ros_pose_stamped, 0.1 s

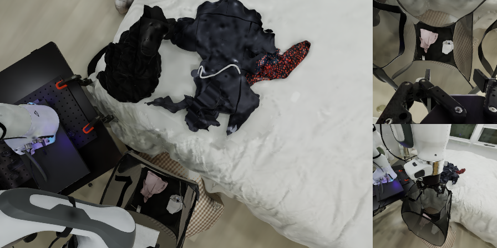R 173 -544 388, 2 -2 -100, 64 -77 3, 74. Camera 476 -345 1136, 2 3 -100, 84 -54 0
pose: {position: {x: 0.1731, y: -0.5439, z: 0.3876}, orientation: {x: 0.940, y: 0.341, z: 0.008, w: 0.014}}
gripper: {position: 0.0743}

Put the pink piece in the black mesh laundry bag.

pose: {position: {x: 0.1682, y: -0.5332, z: 0.3873}, orientation: {x: 0.944, y: 0.329, z: 0.000, w: -0.002}}
gripper: {position: 0.0741}
